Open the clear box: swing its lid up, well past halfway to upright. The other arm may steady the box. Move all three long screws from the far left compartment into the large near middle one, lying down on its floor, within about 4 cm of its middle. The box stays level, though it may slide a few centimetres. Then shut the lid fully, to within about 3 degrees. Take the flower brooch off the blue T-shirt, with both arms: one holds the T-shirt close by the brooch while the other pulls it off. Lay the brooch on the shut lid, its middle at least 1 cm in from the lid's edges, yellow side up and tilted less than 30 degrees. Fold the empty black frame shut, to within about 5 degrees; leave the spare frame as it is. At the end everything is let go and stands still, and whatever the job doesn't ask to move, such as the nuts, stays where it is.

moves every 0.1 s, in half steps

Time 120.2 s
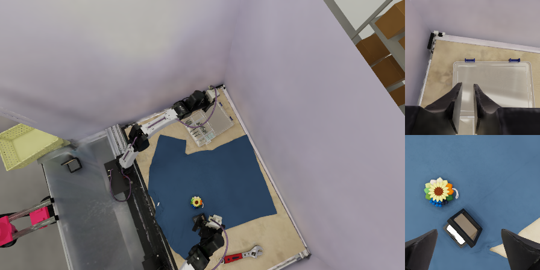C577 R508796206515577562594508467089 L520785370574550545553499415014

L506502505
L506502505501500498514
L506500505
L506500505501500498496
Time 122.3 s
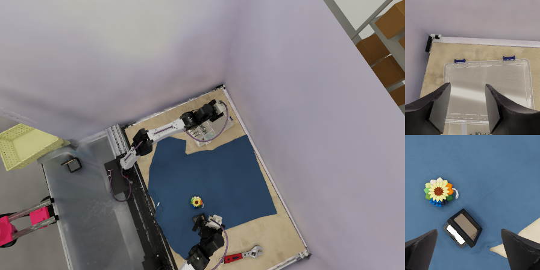C577 R508796206515577562594508467089 L528790359568548555551522417051

L514484440553486524523
L510486444553484524514
L510500447551482527521
L513516446552482530512
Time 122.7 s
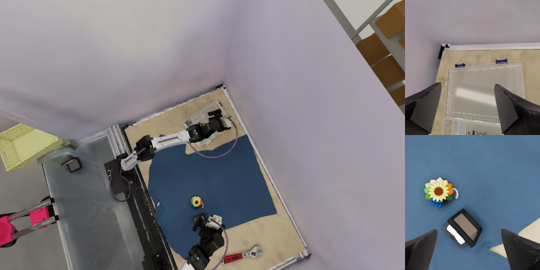C577 R508796206515577562594508467089 L533787349563539567551545427076

L518542451548480535515
L521554457545480536508
L521550470540480533507
L516538481534482526500
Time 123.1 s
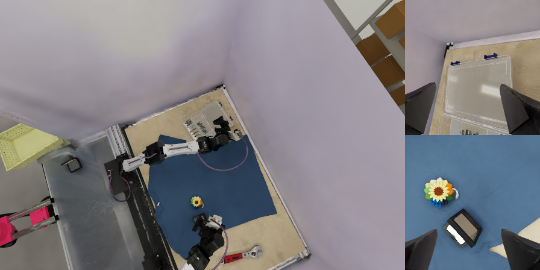C577 R508796206515577562594508467089 L539797341554534577545566440088

L504518491524484519500
L500512496520486514500
L501510494516488512500
L504514488514490512500
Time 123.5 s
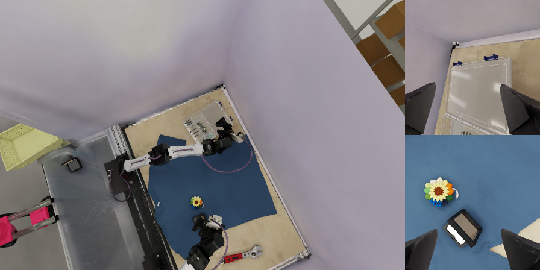C577 R508796206515577562594508467089 L541799342548529582544573448088

L504522482511492514500
L502524479509494513500
L501520480509494513500
L497520483508494515500
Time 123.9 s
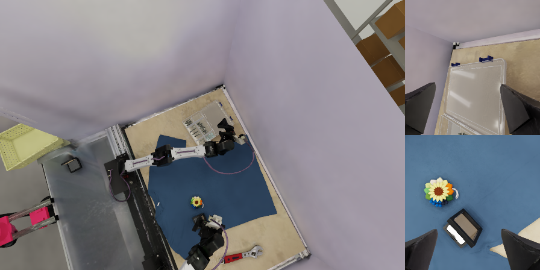C577 R508796206515577562594508467089 L543802341547527584543576452088

L499518484508494515500
L497524483507494517500
L493524483505494516500
L488520483504496515500
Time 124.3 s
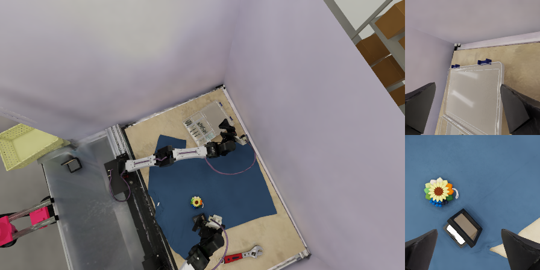C577 R508796206515577562594508467089 L544803341545525586543578454088

L486516484502496514500
L487510485503496513500
L487510485501496512500
L488510483501496512500
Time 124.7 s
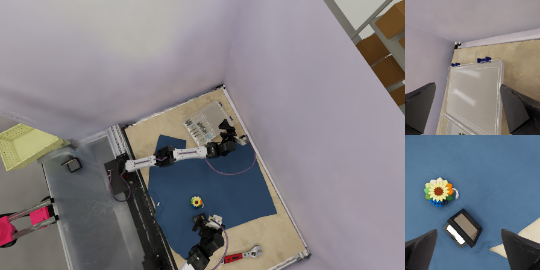C577 R508796206515577562594508467089 L544804341544526586541579455088

L492510485502498510500
L495506488501498507500
L497504496
L496504503
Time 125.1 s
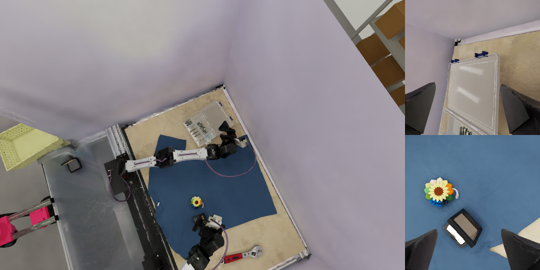C577 R508796206515577562594508467089 L543804338542527586538581456088

L497502505
L499504506
L500504504
L500502504
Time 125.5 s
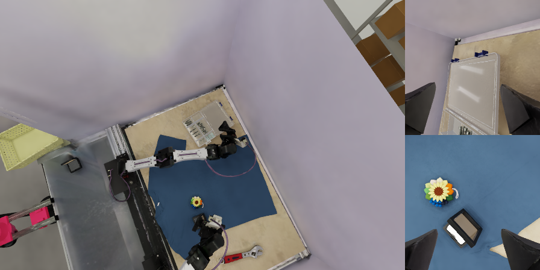C577 R508796206515577562594508467089 L543805338542527587538581456088

hold
hold
L502496501
hold
hold
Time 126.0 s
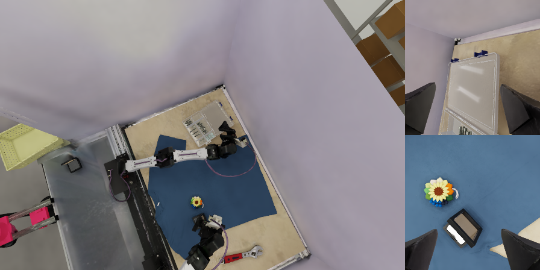C577 R508796206515577562594508467089 L543805339542527587538581456088

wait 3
L500510500
L499520502
L497530501
L497538501
L497542501
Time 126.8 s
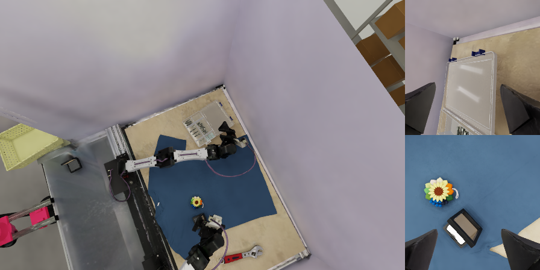C577 R508796206515577562594508467089 L543807338542527587538581456088

L500530500
L499528502
L497532501
L497538501
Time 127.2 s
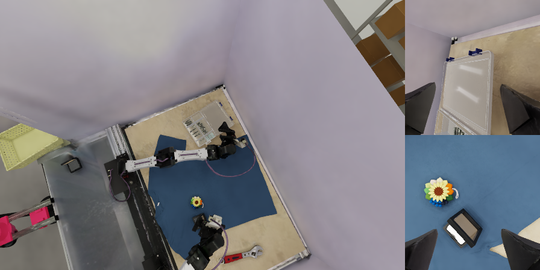C577 R508796206515577562594508467089 L543809338542527587539581456088

L496538503497502501500
L497532501
L497528501
L499522502
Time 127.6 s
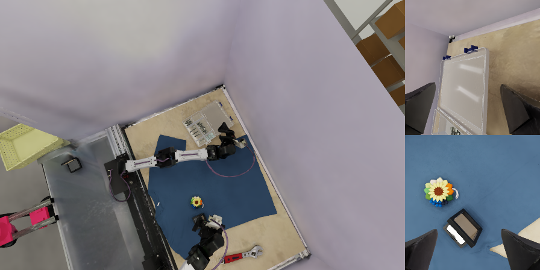C577 R508796206515577562594508467089 L542811338542527587538581456088

L501516503
L501518503
L501518503
L499516502
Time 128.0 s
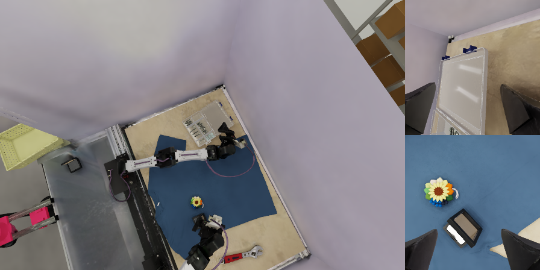C577 R508796206515577562594508467089 L542812338542528586538581455088

L499514502
L499506502
L501496503
L501496503
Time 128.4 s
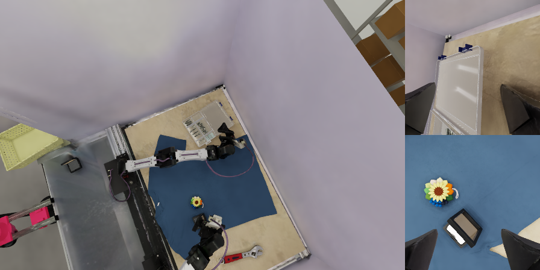C577 R508796206515577562594508467089 L542814338543528586538581455088

L499496502
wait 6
L496498507
L495496515500498500500
L489496526500496500500
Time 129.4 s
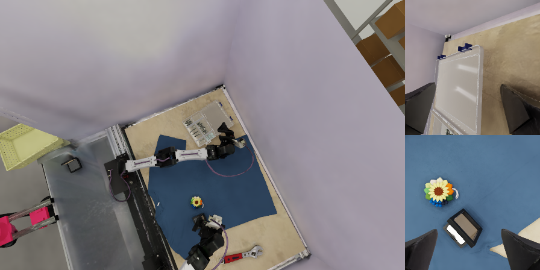C577 R508796206515577562594508467089 L542814339542528586538581455088

L486492538501494498500
L484492541501492498500
L483494539501492498500
L488492530
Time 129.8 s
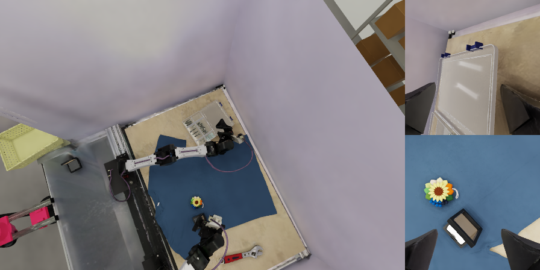C577 R508796206515577562594508467089 L539814346539528588540581456088

L492492521
L494484513502492492500
L494476508501490485500
L492466503501484476500
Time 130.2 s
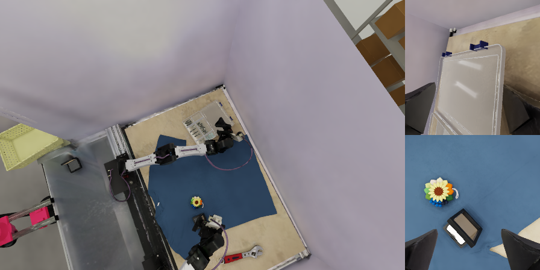C577 R508796206515577562594508467089 L538815348538528588542579457088

L488458501500480469500
L484452497501476462500
L481444493500476460500
L478436489500472455500
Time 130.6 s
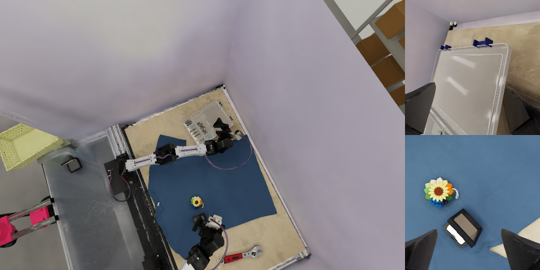C577 R508796206515577562594508467089 L536816348533526591555573459088

L477422488502472452500
L477410488502470447500
L474404485501468445500
L473400482500468442500
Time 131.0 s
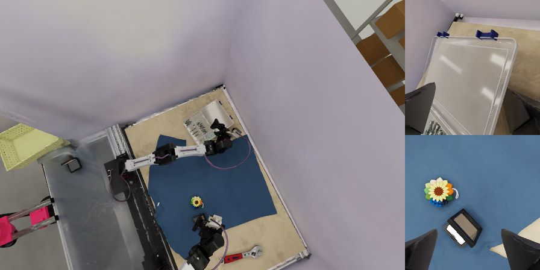C577 R508796206515577562594508467089 L533814347527522594572560465088

L470402479497468443500
L467408477496470445500
L465414476493470445500
L461424476492470449500
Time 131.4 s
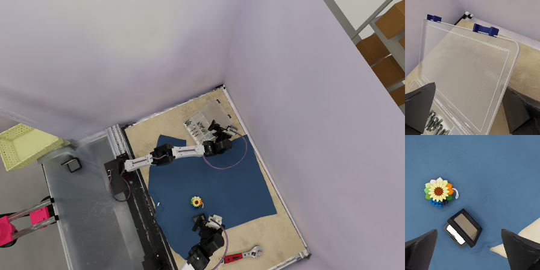C577 R508796206515577562594508467089 L530808345521521595588539472088

L459428475491472451500
L456434476489472454500
L454436475488474456500
L452438474487474458500
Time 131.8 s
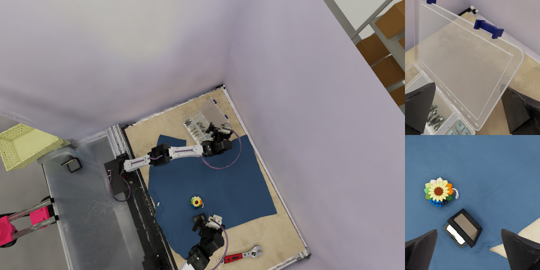C577 R508796206515577562594508467089 L527805342517525595596517479088

L452440474489476459500
L452442474490478462494
L454444475490480462494
L462450481494486472495
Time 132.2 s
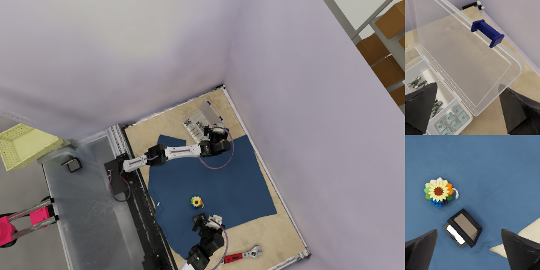C577 R508796206515577562594508467089 L523803339513529595599497487083

L466454483495488475500
L469458482495490478500
L471458481495490479500
L471458486496490480493
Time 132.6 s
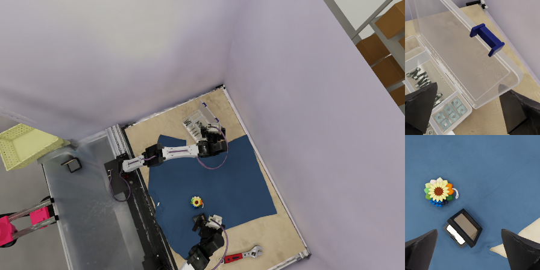C577 R508796206515577562594508467089 L520802338512531594599485492082

L470458489495490482493
L465460494495490482495
L470462494497492487500
L476462495499496493500
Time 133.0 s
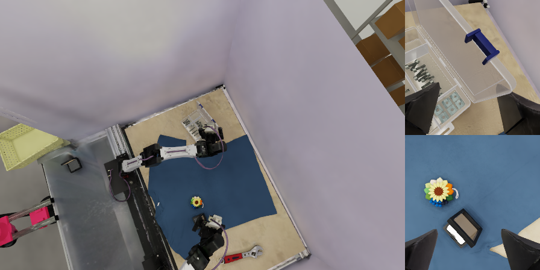C577 R508796206515577562594508467089 L518801337512533594597476496077

L483462494
L482466496
L484464497
L484464497
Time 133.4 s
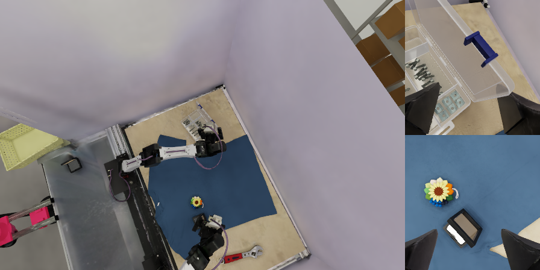C577 R508796206515577562594508467089 L518801337512534593597475496077

L486466497
L488474496
L492488498
L493502501502498505500
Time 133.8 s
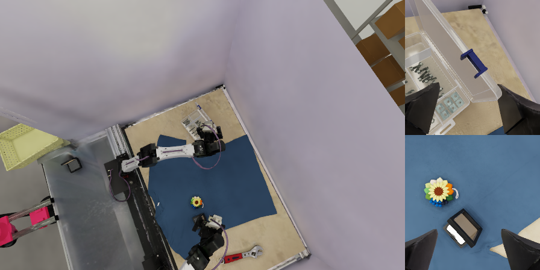C577 R508796206515577562594508467089 L517796336513533593596474496077

L496510503502498505500
L496510503
L501508503
L501508503
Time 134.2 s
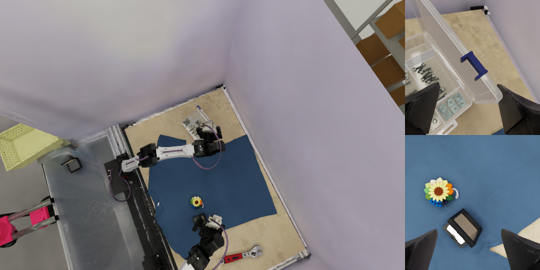C577 R508796206515577562594508467089 L516796337511533594597475497077

L502510501
L504510500
L504510500
L504510500
L504510500
L504510500
L504508500
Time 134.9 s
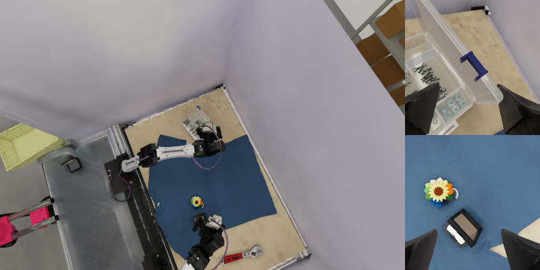C577 R508796206515577562594508467089 L516796337511533594597476497077

L504504500
L503498499
L502494501
L502492501
L502492501
L497494496497498487494
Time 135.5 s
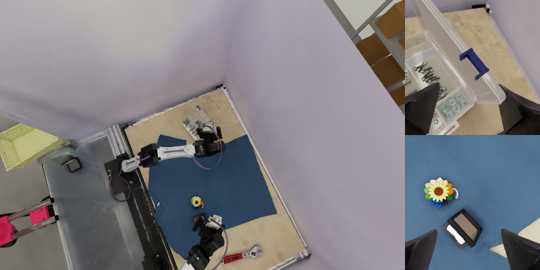C577 R508796206515577562594508467089 L516798337511533594597477497076

L491496491495496478494
L484498488492492467491
L477496484488492461494
L478478482488492452491
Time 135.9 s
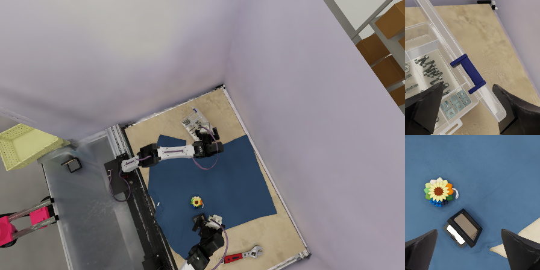C577 R508796206515577562594508467089 L513802336509534594595469502066

L482466478488494443494
L486464475488496438492
L489470472486496437495
L494476468486500437493
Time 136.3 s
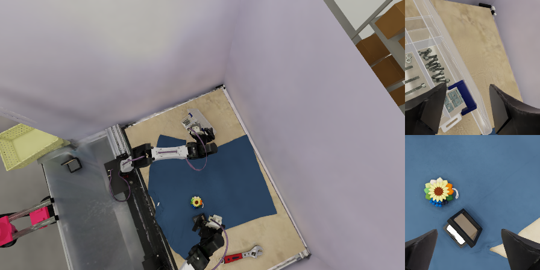C577 R508796206515577562594508467089 L508801334512535593586449508057

L496480462484502437500
L497482456484506437494
L500476455485508435500
L502474456487508436500
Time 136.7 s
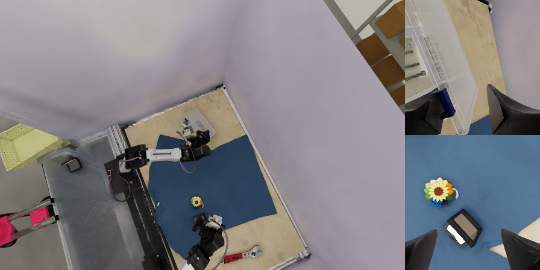C577 R508796206515577562594508467089 L504802330519535592572432511051

L502474459486508437500
L502480463487508440500
L501488467488510443500
L500496469491510446500
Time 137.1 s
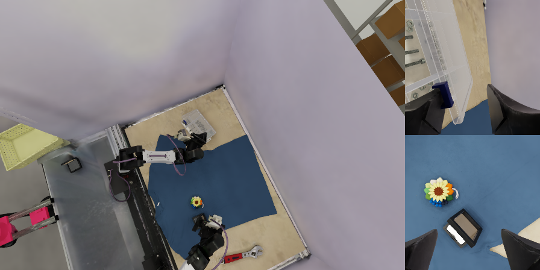C577 R508796206515577562594508467089 L502804326527533590556418513051

L501500467492510449500
L505496467493508452500
L508492466494506454500
L511484472494504462500
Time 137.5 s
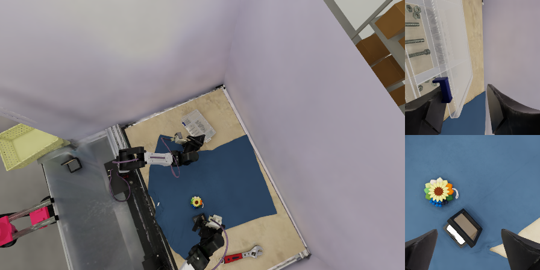C577 R508796206515577562594508467089 L501806324532530590541410515051

L509490473495504469500
L503498475497502474500
L498510477497502479500
L496514480498502486500
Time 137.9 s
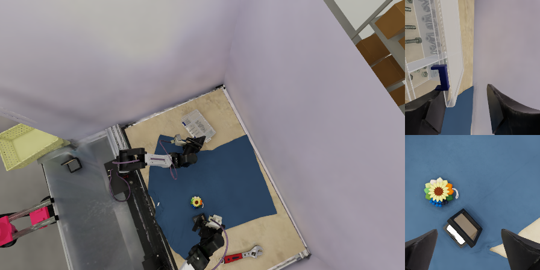C577 R508796206515577562594508467089 L503805321536526590530406515051

L495520482498502490500
L494524481498500490500
L493526479498500490500
L492526480499502493500
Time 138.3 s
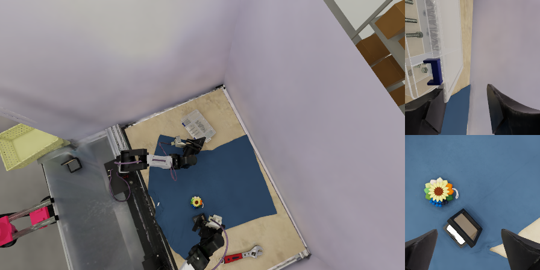C577 R508796206515577562594508467089 L503806320536524590525405516051

L491520487
L491514491
L493512492
L493514492
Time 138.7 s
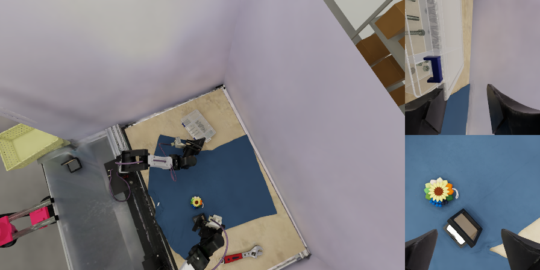C577 R508796206515577562594508467089 L503806319537524590524404515051

L493514492
L493514492
L496510494
L500506496
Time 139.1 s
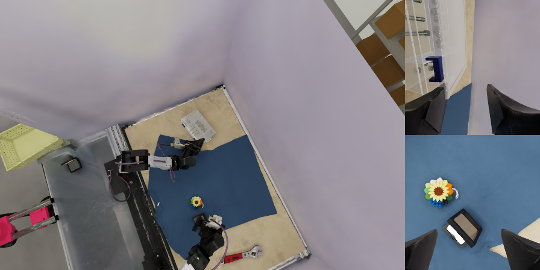C577 R508796206515577562594508467089 L502808318537524590524404515051

L502502496
L504502497
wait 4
L503504495
L505506489
L507508486
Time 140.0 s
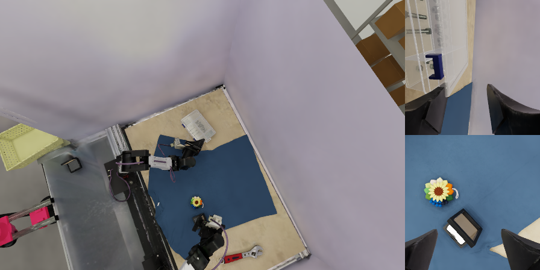C577 R508796206515577562594508467089 L502809317538524589524404516051

L508508484
L509502482
L509498482
L510492480
